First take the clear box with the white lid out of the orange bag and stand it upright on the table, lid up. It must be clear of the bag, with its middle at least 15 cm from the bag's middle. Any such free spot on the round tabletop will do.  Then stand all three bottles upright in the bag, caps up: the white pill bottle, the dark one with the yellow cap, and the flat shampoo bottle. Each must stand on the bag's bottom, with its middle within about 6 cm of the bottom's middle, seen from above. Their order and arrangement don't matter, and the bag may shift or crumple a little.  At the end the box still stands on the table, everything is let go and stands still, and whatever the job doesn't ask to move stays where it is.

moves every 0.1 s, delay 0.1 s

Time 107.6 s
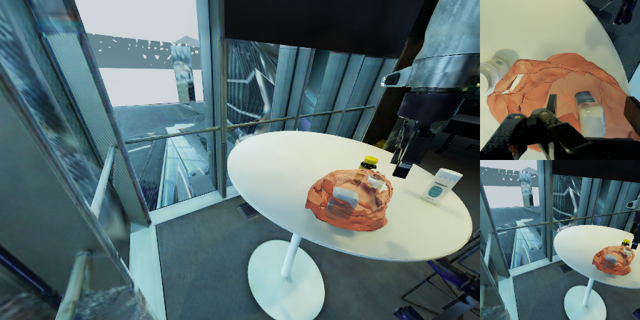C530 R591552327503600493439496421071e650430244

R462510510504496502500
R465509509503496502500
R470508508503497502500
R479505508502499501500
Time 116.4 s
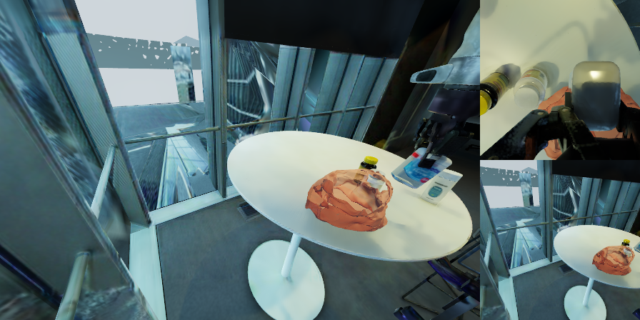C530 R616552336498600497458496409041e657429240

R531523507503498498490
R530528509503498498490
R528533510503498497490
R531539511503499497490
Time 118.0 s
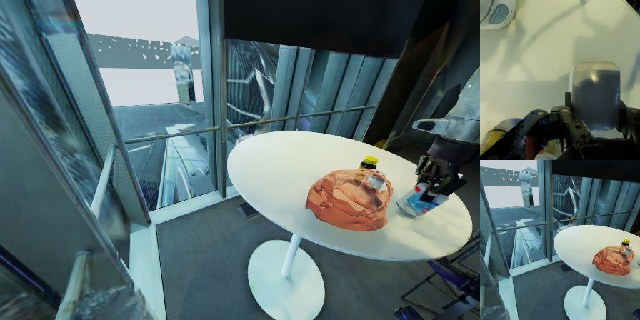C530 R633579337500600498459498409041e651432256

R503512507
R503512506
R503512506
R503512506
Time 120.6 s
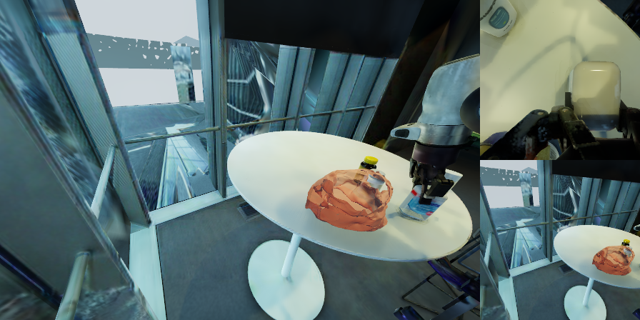C530 R632581336521597488460497408041e646435262

R506501508500501493490
R506500507501501494490
R506500506501501494490
R506500506501501494490
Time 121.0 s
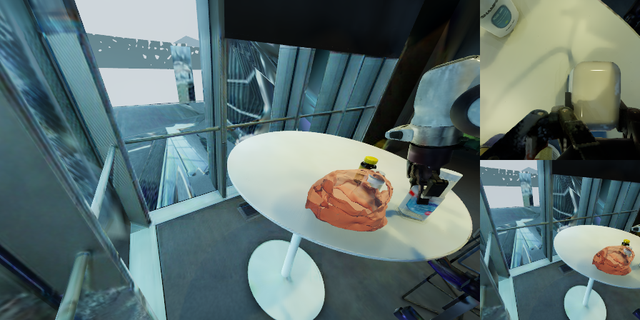C530 R632581337522597487460497408041e644436263

R506500506501502495490
R506500505501502495490
R504500504501502496490
R503499503500501497490
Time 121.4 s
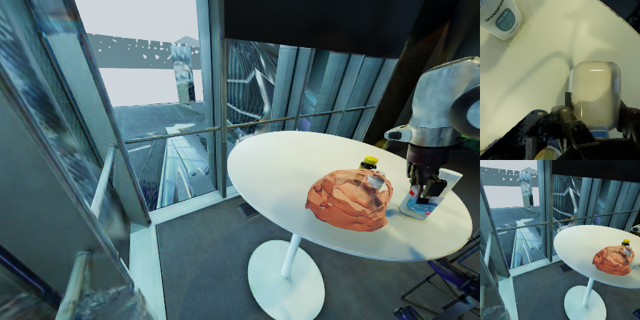C530 R634582338525596488459499409041e644436264

R501499502
hold
hold
hold
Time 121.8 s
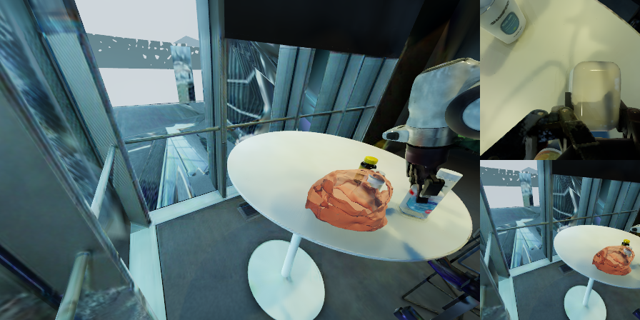C530 R634582338527595487459499409041e643436265

hold
hold
R500499499501500500520
R500499499501500500520
R500498499500500500520
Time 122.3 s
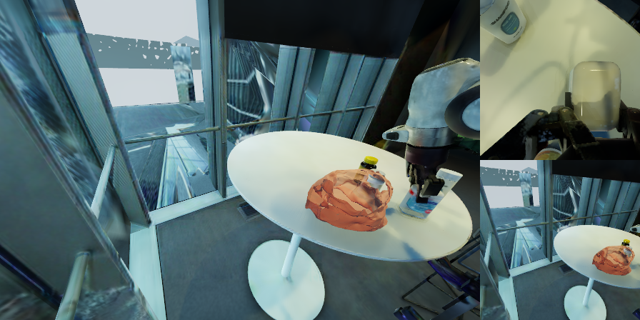C530 R634582338527595487459500409044e643436265

R499498499500500501514
R499487499503499506506
R498476500505498512500
R496466502507497518500
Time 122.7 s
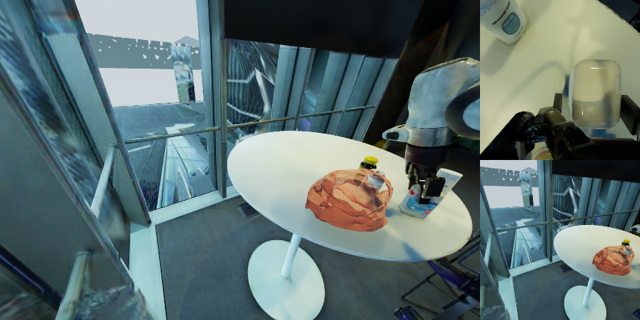C530 R634580339526596489459501409061e645436263

R496459501509496524500
R495459502508493523500
R493461503508490521500
R487468510505485515500
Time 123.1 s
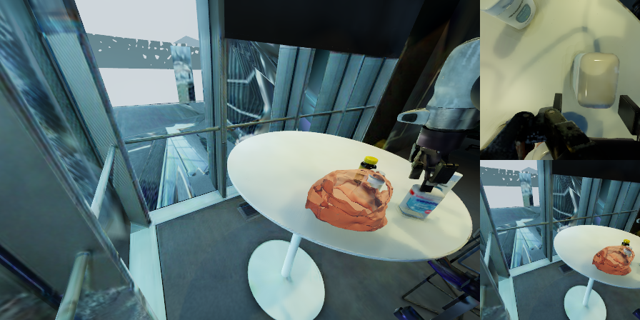C530 R632571341511599495462500408061e650433256

R481475516504480510500
R476485525502477507500
R472492530501476505500
R477498525500482504500
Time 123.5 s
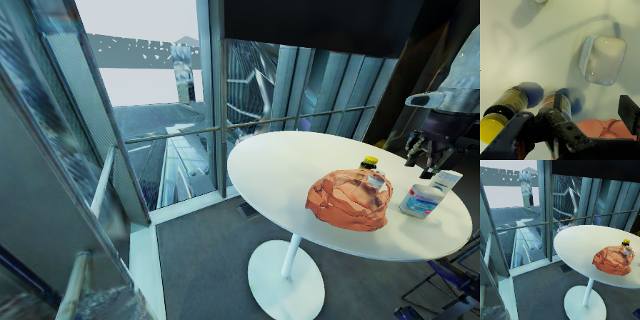C530 R628564346503600500479501402061e653431251

R479502525499486503505
R482504523498490502505
R483503522498492502500
R484502521498493502500
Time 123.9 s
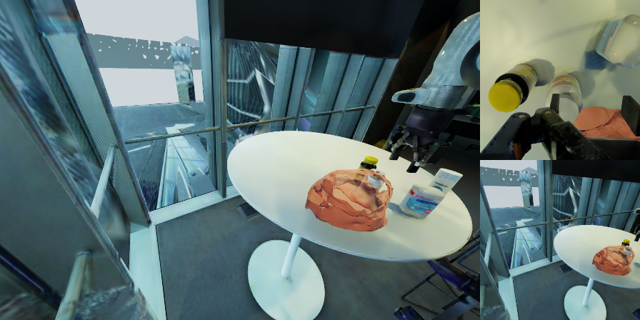C530 R623563352502600501492501400066e650432256

R487502516498495502500
R488502513498496503500
R490501511498497503500
R490501511499498503500
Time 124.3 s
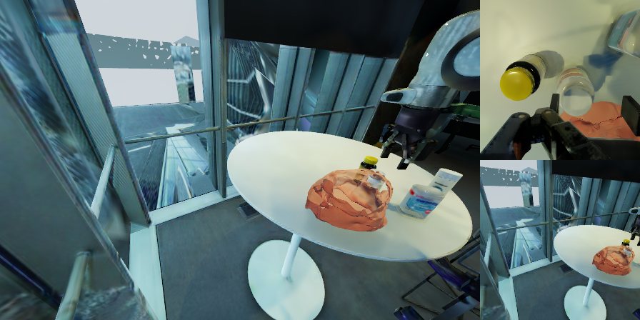C530 R620564356503600501495501400066e647434259

R490500511499498503500
R490500511499498503500
R490500510498498503500
R492501508498498503500
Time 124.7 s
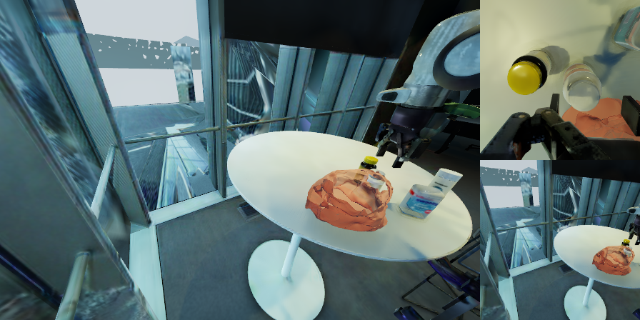C530 R618563359502600501495501400066e646435261

R493501506498498503500
R495501504499498503500
R496501503499498503500
R496500502499498503500
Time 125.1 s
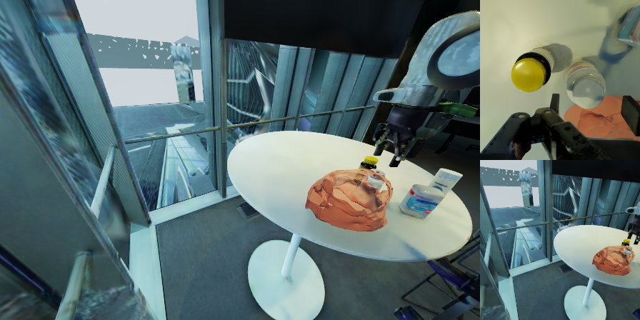C530 R617564360503600501496501400066e645435262

R496500502499498503500
R497500502
R499500502
hold
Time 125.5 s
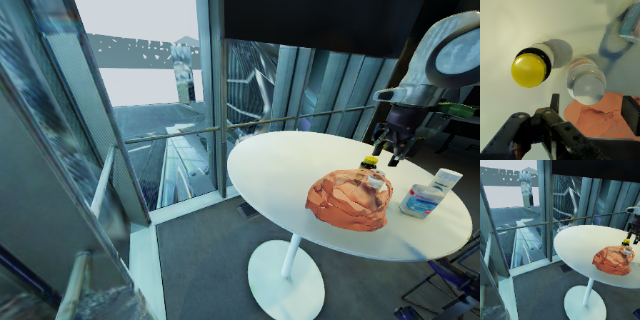C530 R616564360500600500497500400066e645435263

hold
hold
hold
hold
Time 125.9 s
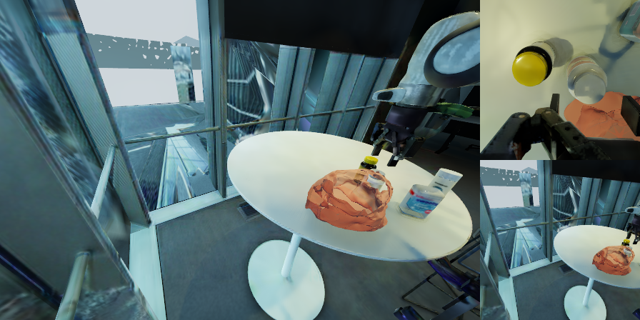C530 R616564360500600500497500400066e645435263

hold
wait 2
R499506498500497500500
R498513497500493500500
R497520495500490500500
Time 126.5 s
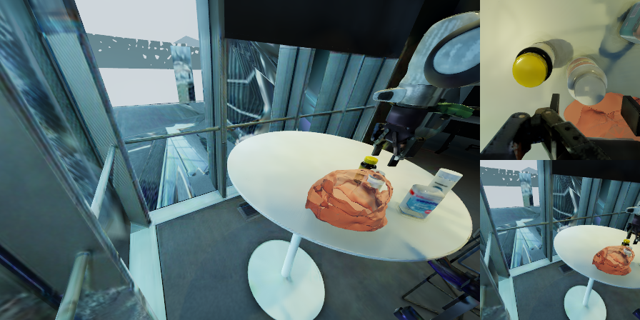C530 R616564360500600499500499400066e644436264

R495525494500488500500
R495525496501491500500
R495524498502495501500
R497521500503497501500
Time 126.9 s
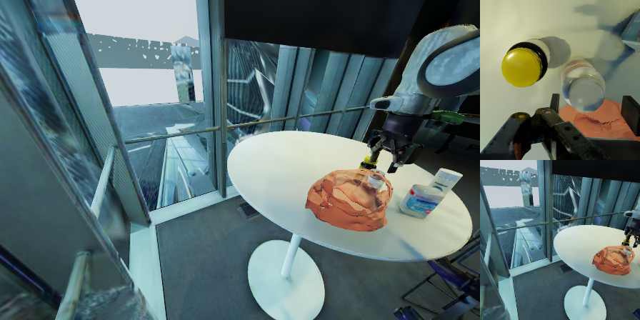C530 R616571359501600497509497400066e643437266

R498519500503499501500
R498515500503499501500
R497512500503500502500
R497509500503500502500
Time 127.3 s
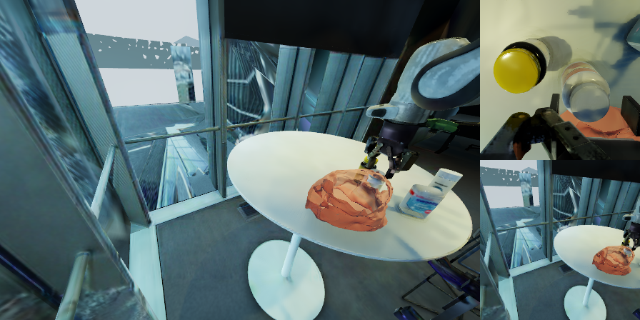C530 R616575359502600497510497401066e641438268

R497507500503500502500
R498505500
R498504499
R498504499502500501460
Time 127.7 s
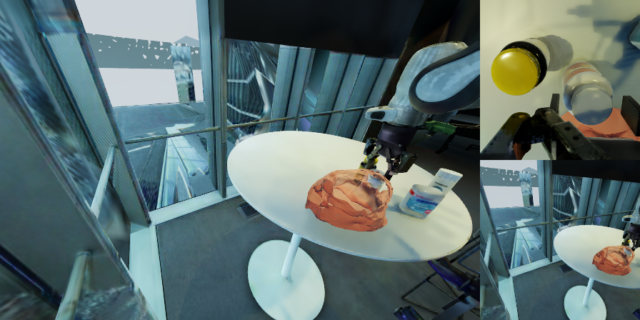C530 R615576359501600498510498401066e641439269

R498504499502500501460
R499503499502500501460
R499502499501500501460
R500500499501500501460
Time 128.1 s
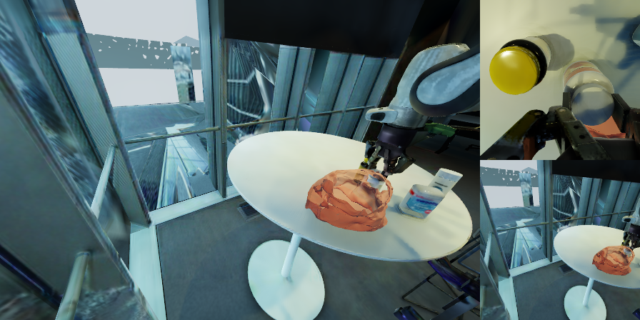C530 R615577359501600499510499401043e641439269

R500500499500500500460
R500500499500500500460
R500500499500500500460
R500485499
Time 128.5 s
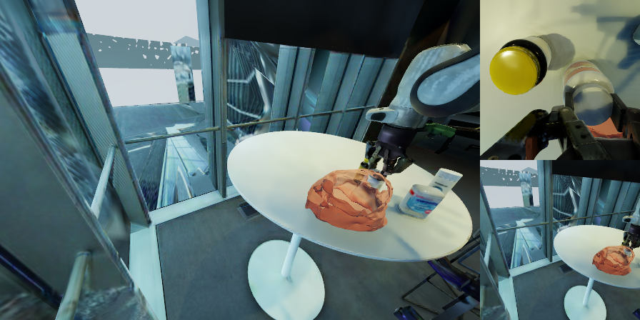C530 R615577359500600500510500400041e641439269

R500471499
R500460499
R501453497
R502461496
R503472496
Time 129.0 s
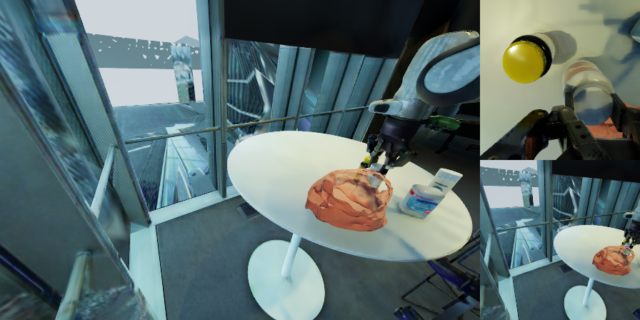C530 R614569359498600501510501400041e643437266

R504483497
R505490497498499497490
R505492497498499497490
R505492499
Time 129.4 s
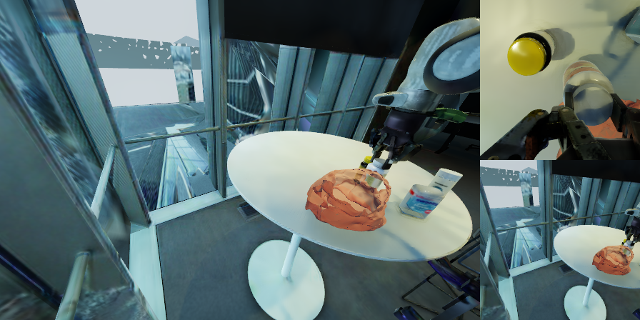C530 R614566358499600500510500401041e645436263

R503492501
R502494502
R501497502
hold
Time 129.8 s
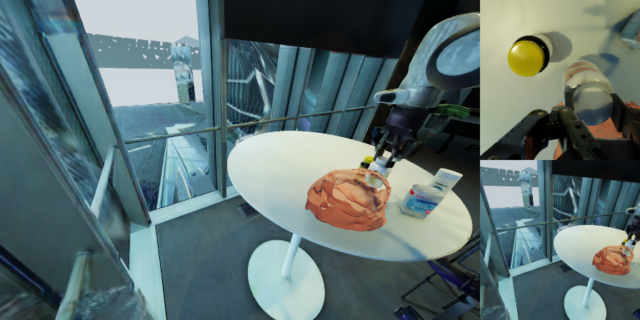C530 R615564359500600500512500401041e645435262

hold
R498502500
R498502500
R499502500
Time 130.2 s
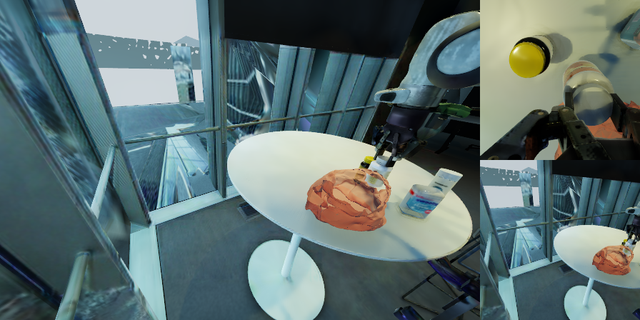C530 R615564359500600500511500401041e645435262

hold
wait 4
R501486501500501500490
R503470502500502500490
R503445502500504500490
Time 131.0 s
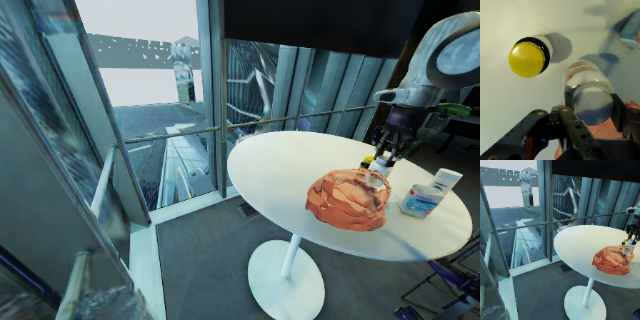C530 R615563359500600499510499401041e645435261

R502425501501505501490
R494421494501506501490
R488425486501507501490
R478447475501513501490
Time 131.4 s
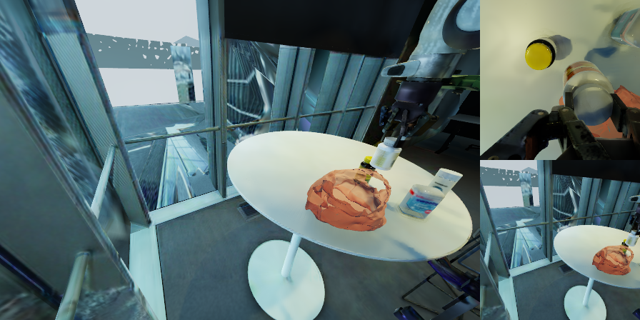C530 R615543359501600499504499400041e649432254

R471467468500518501490
R476484472500515500490
R474495470500516500490
R474499467500517500490
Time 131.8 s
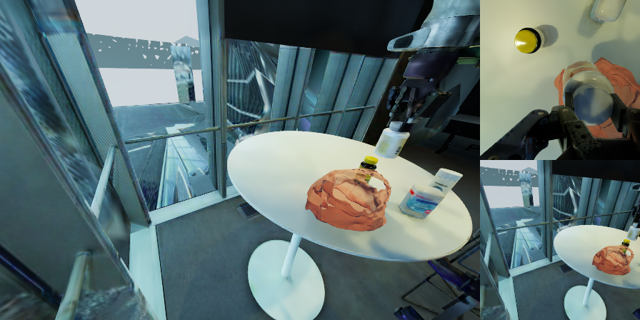C530 R607534353500600499487499401041e651431248

R475499468500517500490
R473497465501518500490
R471496463501519501490
R475496465501517501490
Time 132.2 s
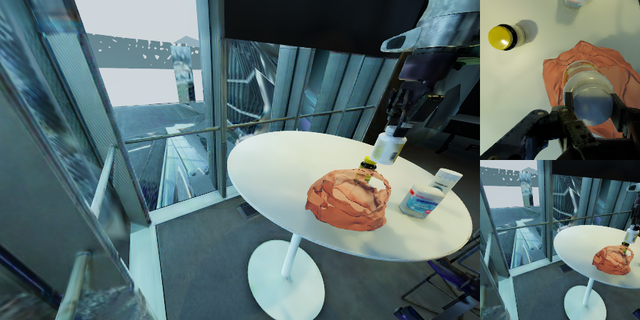C530 R599535346501600499471499404041e651430246

R474501464501519501490
R473506464501521501490
R479520471501516501490
R484533478501509502490
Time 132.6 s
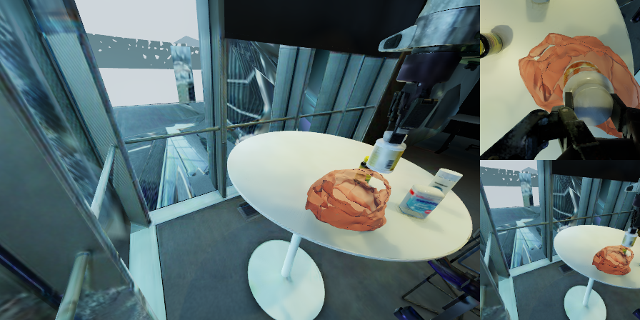C530 R590536336502600499453500412041e651430243

R490538487502504502490
R495544494501502502490
R495547498501501502490
R495550501
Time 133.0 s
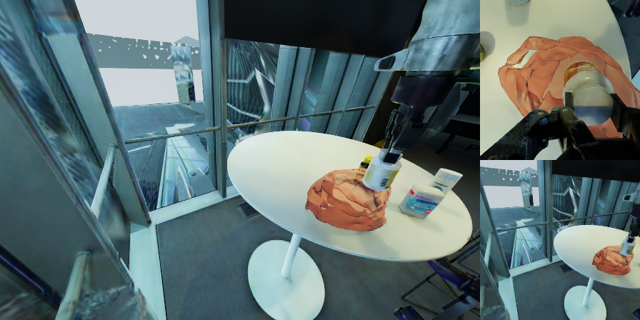C530 R588547331502600499448500414041e649430244

R495541501
R496540502
R496537502502501503490
R496535502502501503490
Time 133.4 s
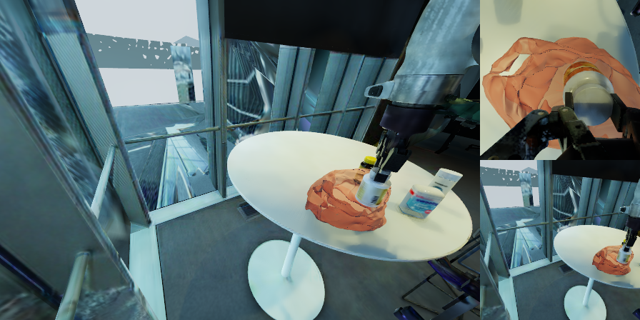C530 R588561331502600499448500415041e645432250

R497530501
R497525501
R497520502
R497517502
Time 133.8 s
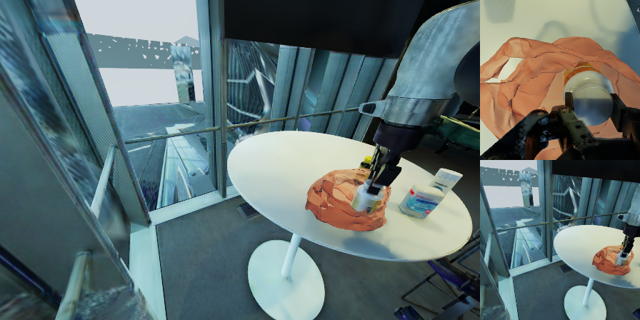C530 R588569331502600499448500415041e642433254

R497513502
R498512502
R498511502
R498511501
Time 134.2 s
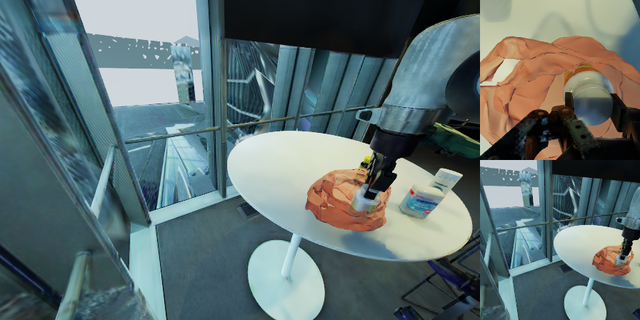C530 R587572331502600499448500415041e640434256

R498511501
R498511501
R498508501
R498505501
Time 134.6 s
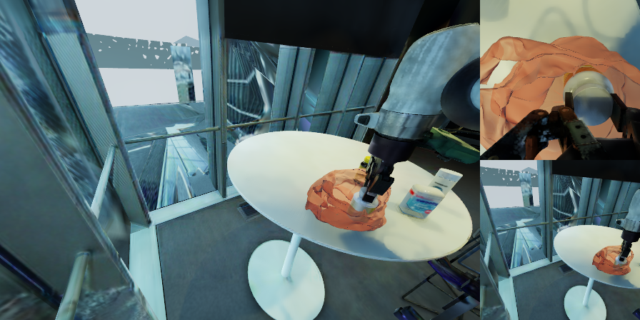C530 R587575331502600499448500415041e639435257

R498503501
R498502502
R499501501
hold
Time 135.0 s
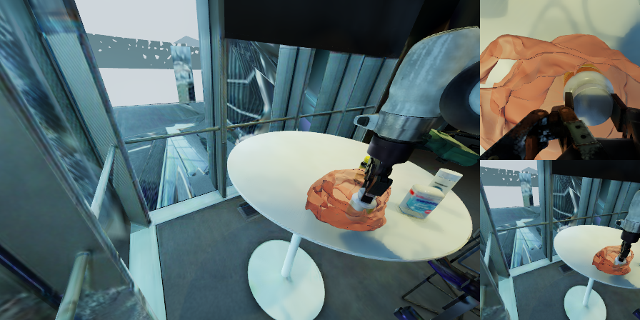C530 R587575332501600500448501415041e639435258

hold
hold
hold
hold
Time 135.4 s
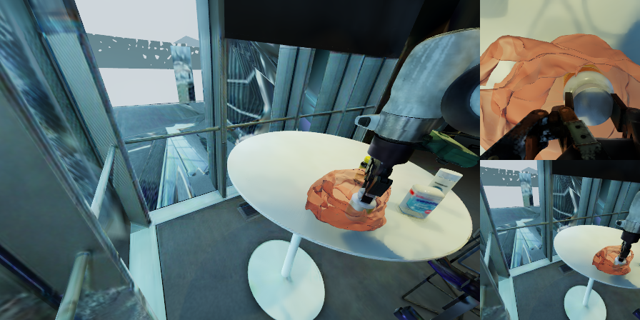C530 R587576332500600500447500415041e639435258

hold
R500499499499499500518
R500499500500499500518
R501499500500499500518
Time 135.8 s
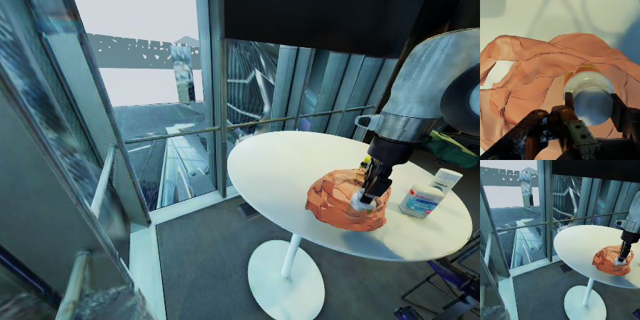C530 R587576332500600500447500415046e639435258

R501498500500499500513
R502485502
R503471503500500500500
R513457515499503499500
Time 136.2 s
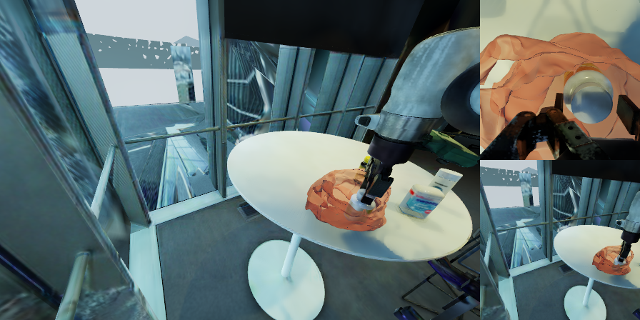C530 R587575332499600501447500415059e640434257

R523447524499506499500
R530456533499508499500
R534470536498509499500
R534484536498509499500
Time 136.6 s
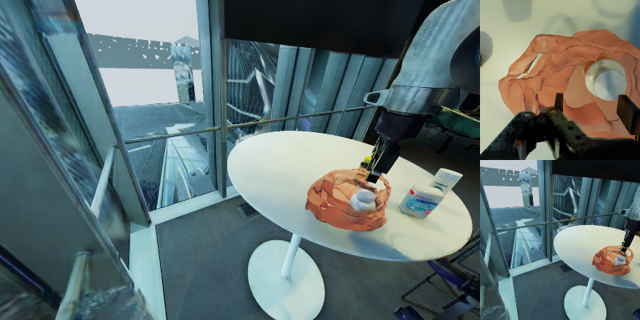C530 R592562340499600502441501419059e644432253

R523495524497506498500
R521500525497505498506
R521503528497505498506
R525505535497506498505
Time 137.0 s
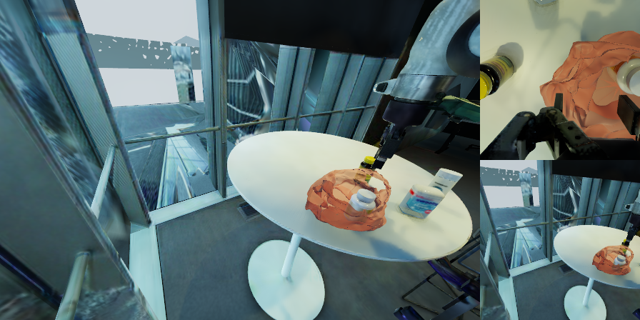C530 R601558349499600503434501425065e646433255

R520505529497505498500
R521506531497505499500
R522506533497505499500
R526506537496505499500
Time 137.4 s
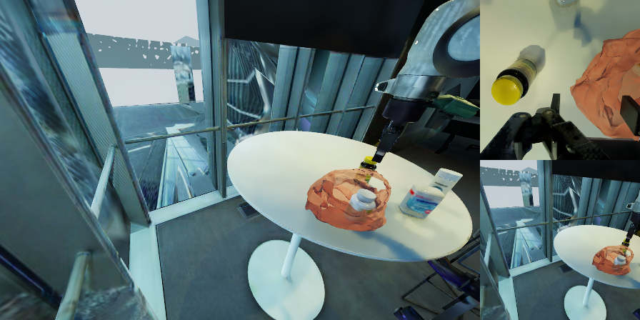C530 R607559357499600503430501429065e646434259

R521505529496503498500
R519506529497501498500
R516506527497500498500
R516506525497499498500
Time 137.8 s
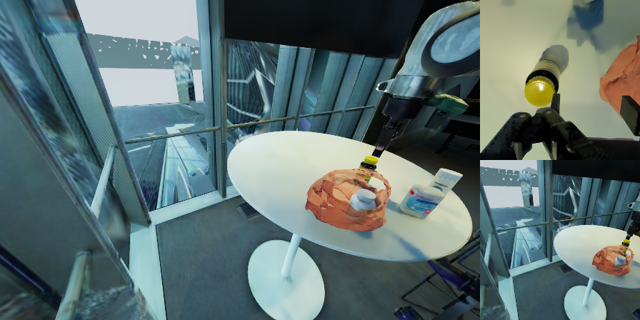C530 R614559365499600502427501432065e645436264

R516506524497499498500
R514506521497499499500
R509505514497499499500
R507505512497499499500
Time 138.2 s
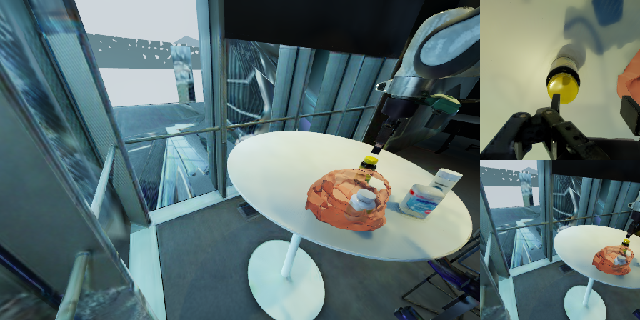C530 R619560372499600503427501432065e645438268

R506505510497499498500
R506504510497499498500
R507504510497499499500
R508504510497499499500
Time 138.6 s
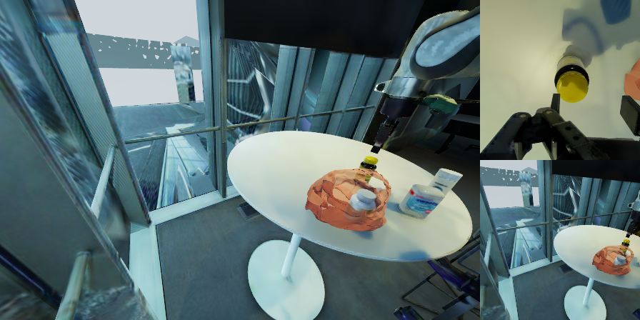C530 R620560374499600502427501432065e645439270

R508505510497499499500
R507504508497499498500
R504504506497499498500
R502504504497499498500
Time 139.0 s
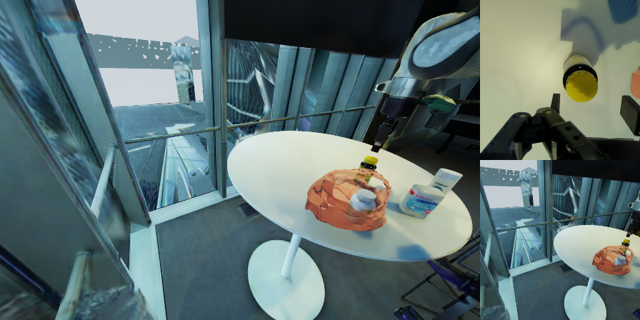C530 R622561376499600502427501432065e645439271

R502503502497499499500
R502503502497499499500
R502503501497499499500
R501503502
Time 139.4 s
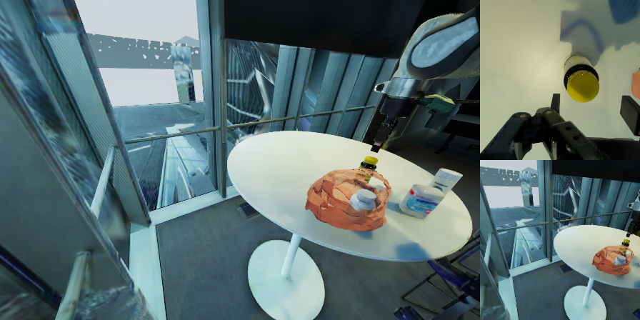C530 R622561377499600501427500432065e644440272

R500503502
R499502501
hold
hold
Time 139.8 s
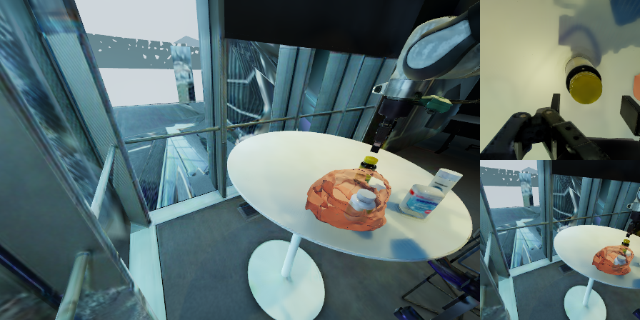C530 R623562377500600500427499431065e644441273

R499498499
R500498499
hold
hold
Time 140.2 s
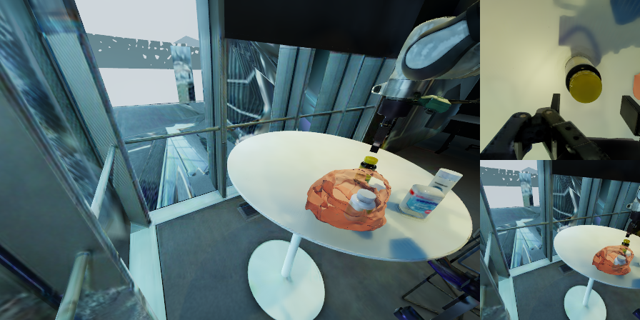C530 R622562377500600500427500431065e643441274

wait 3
R500505498
R500512498
R500519498
R500526499
R499531501
R499533503
